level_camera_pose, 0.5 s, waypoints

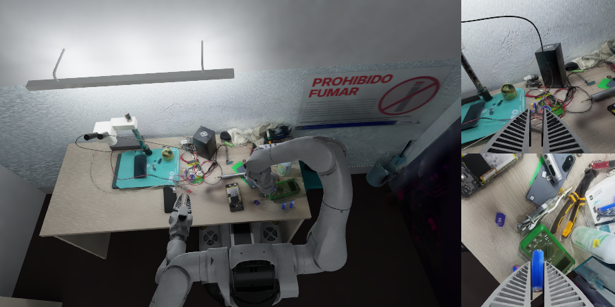R 176 1212 556, 28 93 22, 40 -32 86, 16. L -251 1183 502, -4 37 93, 96 28 -7, 17. Camera 1367, -2 85 53, 100 2 0
R544803389528593522540468586016 L437796376496537593596528493017

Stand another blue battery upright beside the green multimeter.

R548816380544590507509487599010 L437796376496537593596528493018
